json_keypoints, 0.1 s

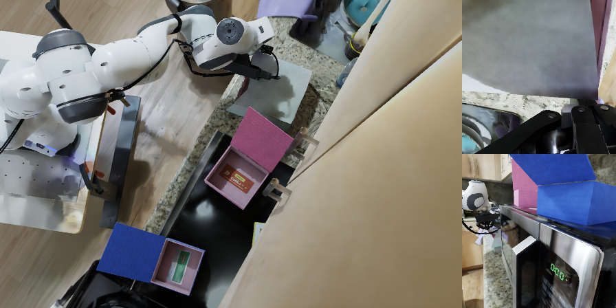R 651 342 78, 24 30 -92, -95 26 -17, 0. Camera 643 -263 1517, -2 17 -99, 99 14 0
{"arm": {"points": [622.0, 306.1, 188.8, 660.6, 338.9, 79.5, 641.5, 344.1, 76.2]}}

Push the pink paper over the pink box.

{"arm": {"points": [616.8, 320.1, 199.5, 655.5, 352.0, 90.0, 636.1, 357.4, 86.6]}}
